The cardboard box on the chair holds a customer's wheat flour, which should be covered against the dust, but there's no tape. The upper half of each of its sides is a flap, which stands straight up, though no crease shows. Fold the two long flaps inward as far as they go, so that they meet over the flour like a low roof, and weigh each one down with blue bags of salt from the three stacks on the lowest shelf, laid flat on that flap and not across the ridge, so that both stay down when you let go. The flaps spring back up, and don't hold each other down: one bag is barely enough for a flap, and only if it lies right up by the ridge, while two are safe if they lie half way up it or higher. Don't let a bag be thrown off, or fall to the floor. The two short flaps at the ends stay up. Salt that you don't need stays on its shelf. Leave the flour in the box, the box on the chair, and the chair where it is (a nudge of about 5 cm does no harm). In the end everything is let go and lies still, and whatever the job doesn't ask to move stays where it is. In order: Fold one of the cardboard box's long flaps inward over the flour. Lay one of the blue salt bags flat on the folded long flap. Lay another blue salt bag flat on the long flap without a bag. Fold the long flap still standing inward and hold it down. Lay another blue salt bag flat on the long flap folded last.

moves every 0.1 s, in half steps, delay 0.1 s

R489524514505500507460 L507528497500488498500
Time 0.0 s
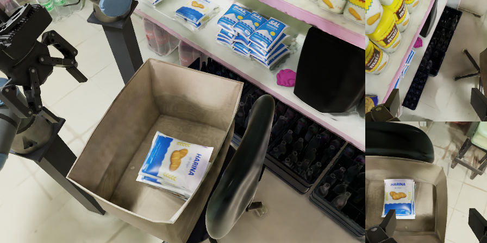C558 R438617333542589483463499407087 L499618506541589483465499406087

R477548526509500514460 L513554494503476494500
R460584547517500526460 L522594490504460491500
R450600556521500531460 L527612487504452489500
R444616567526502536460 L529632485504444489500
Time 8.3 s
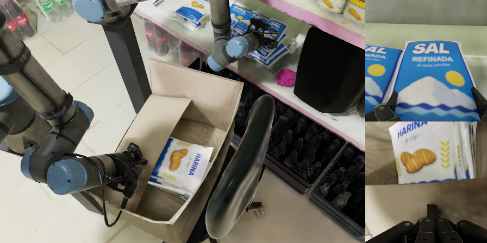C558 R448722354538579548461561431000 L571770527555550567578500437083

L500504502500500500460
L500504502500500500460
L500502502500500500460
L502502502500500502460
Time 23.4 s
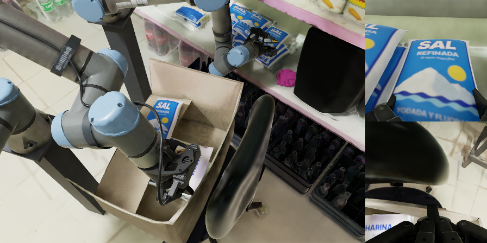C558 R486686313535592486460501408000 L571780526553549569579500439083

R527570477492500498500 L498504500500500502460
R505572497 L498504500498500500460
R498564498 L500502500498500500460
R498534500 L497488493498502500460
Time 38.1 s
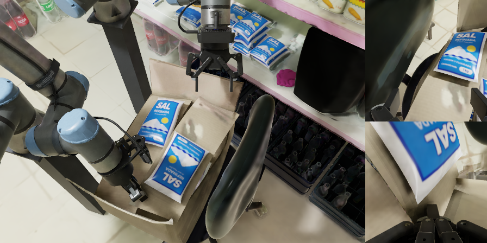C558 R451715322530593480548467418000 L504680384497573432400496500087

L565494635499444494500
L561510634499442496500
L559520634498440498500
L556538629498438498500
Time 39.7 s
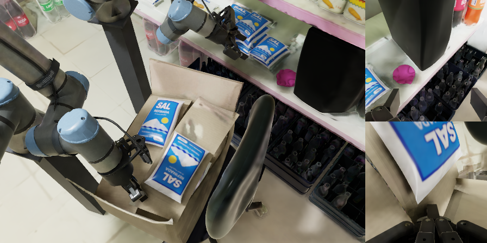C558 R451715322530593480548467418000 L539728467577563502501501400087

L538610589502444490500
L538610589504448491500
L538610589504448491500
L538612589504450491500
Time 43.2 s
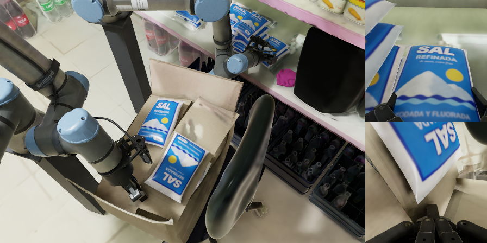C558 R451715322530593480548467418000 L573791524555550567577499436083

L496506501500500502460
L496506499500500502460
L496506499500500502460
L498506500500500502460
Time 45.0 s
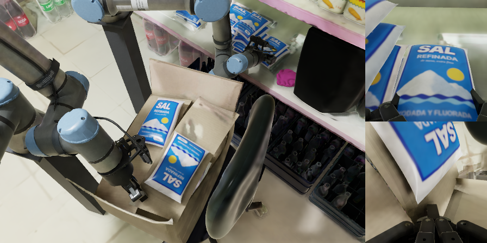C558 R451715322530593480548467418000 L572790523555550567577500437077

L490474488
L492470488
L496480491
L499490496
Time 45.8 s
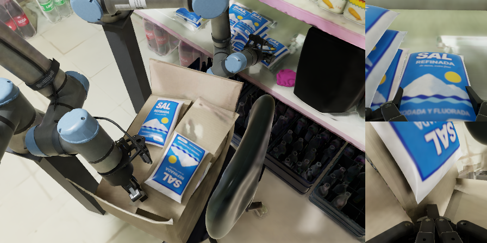C558 R451715322530593480548467418000 L570786521555550567577500436074

L492486490
L483474480
L477468473
L478470475
L487482485
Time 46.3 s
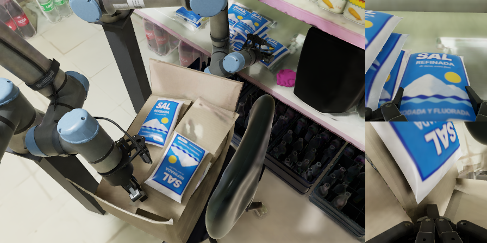C558 R451715322530593480548467418000 L567782518555550567577500437074

L495492495
hold
hold
L485484483
L470468466
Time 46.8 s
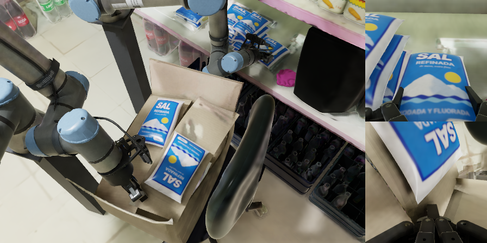C558 R451715322530593480548467418000 L566780516555550567577500437074

L446438441
L437424428
L429408417498500502490
L431404415
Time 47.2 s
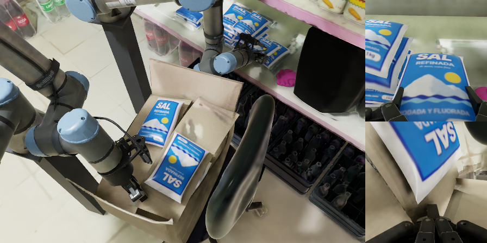C558 R451715322530593480548467418000 L557769506555550567577500437074

L437396416495500505490
L440394419493498507490
L446388422488498510490
L450388423486498509490
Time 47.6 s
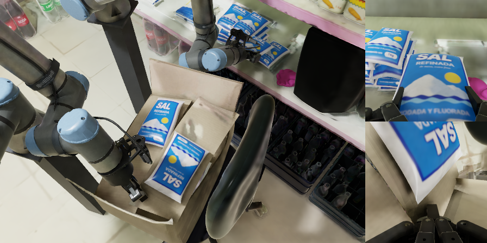C558 R451715322530593480548467418000 L545750491553555565578500437074

L452384423486500509490
L452384421488498510490
L450384421488498510490
L452386423487498512490
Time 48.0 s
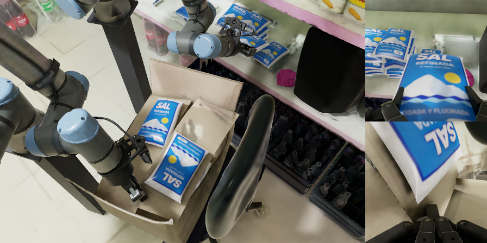C558 R451715322530593480548467418000 L537730477548563561578500438074

L449386425486500511490
L452384423486498511490
L452384421486498509490
L454384422486498509490
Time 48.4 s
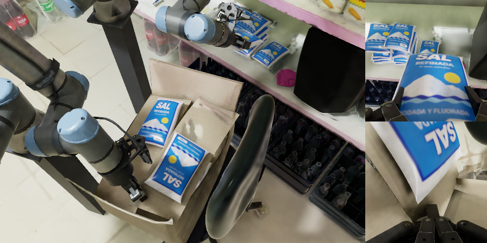C558 R451715322530593480548467418000 L528709463543571556579501439074

L452384421486500509490
L452382421486498509490
L451386419488498510490
L451388419488498510490
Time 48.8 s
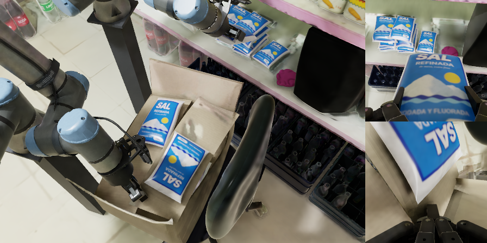C558 R451715322530593480548467418000 L519688449538578550580500439073

L451396409488498510490
L450402403486498509490
L451422386488496508490
L450436380491496506490
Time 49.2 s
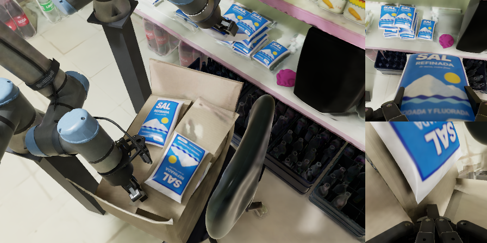C558 R451715322530593480548467418000 L510669432532584544580500440073

L453462366495496505490
L453480364495496505490
L458506359497496504490
L462518360500494502490
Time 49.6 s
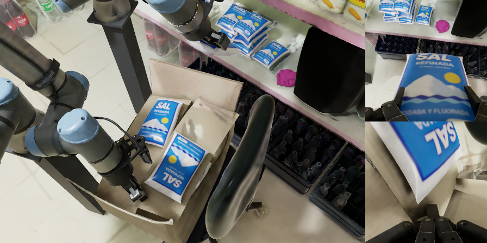C558 R451715322530593480548467418000 L502661408529587541582500443073

L470542364505494505490
L475556367509492508490
L494590397518490514490
L507612422523486517490
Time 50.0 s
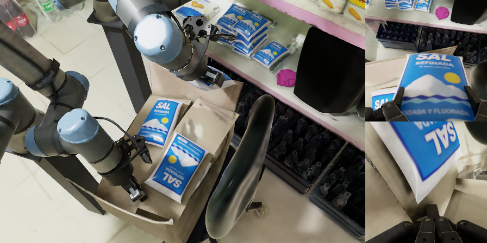C558 R451715322530593480548467418000 L497669384524586545584504446073

L526630470531486520490
L532632494530486522490
L519620526523492517490
L503606537514494511490
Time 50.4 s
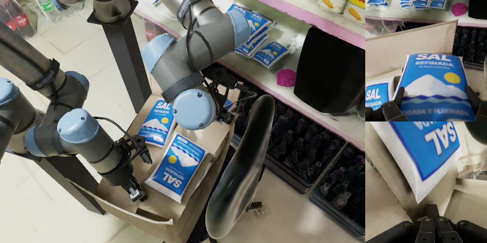C558 R451715322530593480548467418000 L501690378510579560587523456073

L476584528507498505490
L469566504
L458560484
L459562482
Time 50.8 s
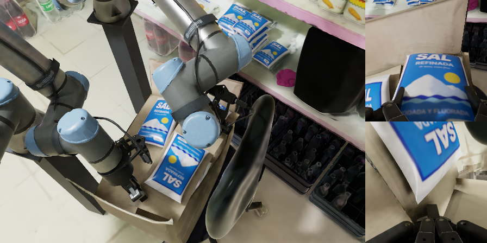C558 R451715322530593480548467418000 L498705381506577564586528458073

L470556488
L474552497
L485534503
L491518502
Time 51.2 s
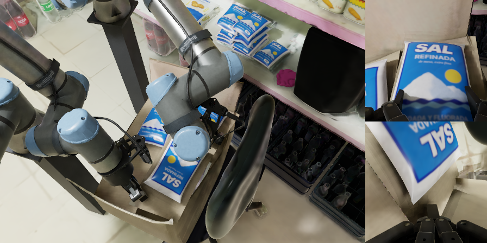C558 R451715322530593480548467418000 L493713379507577564586527458072

L496508501
L496506501
L496506501
L496506501
L498504502
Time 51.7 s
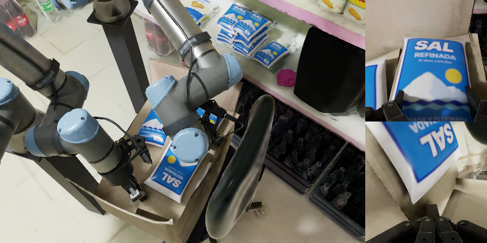C558 R451715322530593480548467418000 L492715379506577564586528458072

hold
hold
L498502502500500500515
L498502502500500500515
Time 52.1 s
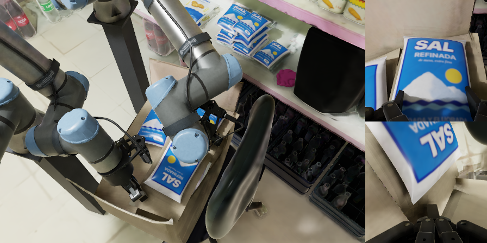C558 R451715322530593480548467418000 L492715379506576564586528458072

L498502502500500500515
L500500500500500500510
hold
hold
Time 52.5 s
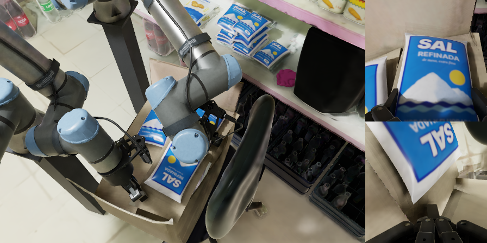C558 R451715322530593480548467418000 L492715379506576564586528458087

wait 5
L509474496
L516448491
R505480497 L522412492496500497500
R511460494 L521396498493500495500
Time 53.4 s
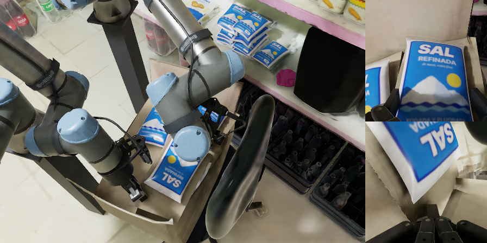C558 R451715322530593480548468418000 L494709378506576564586528458087

R516426493 L502378521482498488500
R513412496 L487370536475496483500
R502384500500500500540 L474372550469496480500
R495370505500500500540 L475378544470496478500
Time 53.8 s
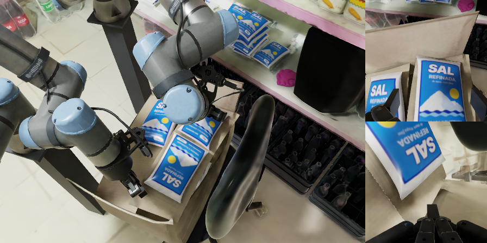C558 R453703321529594480548468418001 L493688382511583555589517457087

R490366508500500498540 L479406537475498483500
R490374510500500498540 L484428528482498488500
R490402508500500498540 L493464515491498494500
R495424507500500500540 L497484507
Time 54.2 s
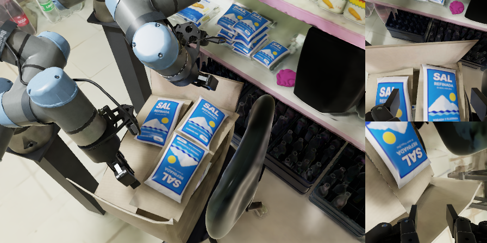C558 R451680323529594480548468418044 L490672388519588543590501457087

R498464502500500500537
R500482500500500500525
R500498500500500498512
hold
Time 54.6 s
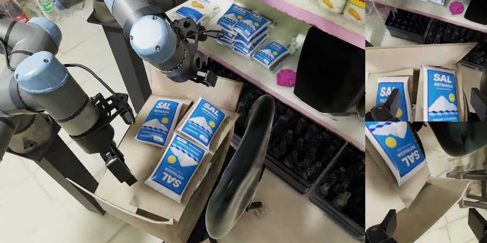C558 R450673323529594481548468418087 L490671389519588542591500458087

hold
hold
hold
hold
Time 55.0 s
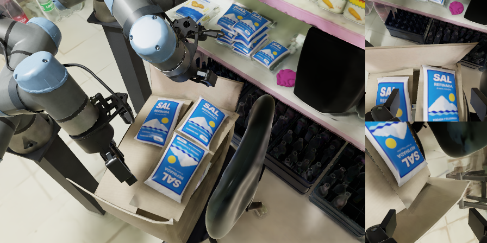C558 R450673323530593481548468418087 L490671389519588542591500458087

hold
hold
hold
hold
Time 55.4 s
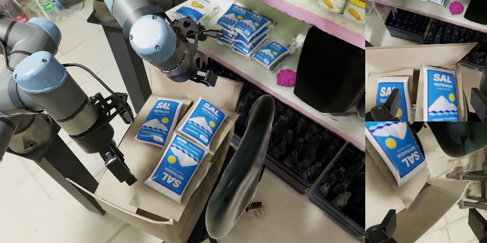C558 R450673323530593481548468418087 L490671389519588542591500458087

hold
hold
hold
hold
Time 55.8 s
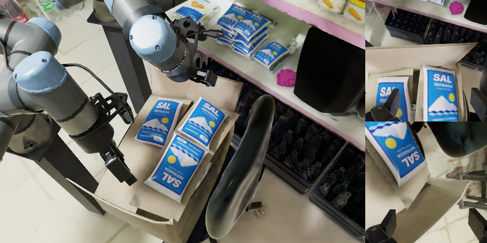C558 R450673323530593481548468418087 L490671389519588542591500458087

hold
hold
hold
hold
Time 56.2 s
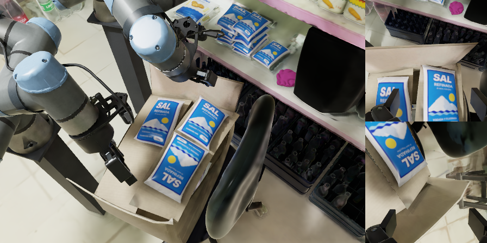C558 R450673323530593481548468418087 L490671389520588542591500458087

done
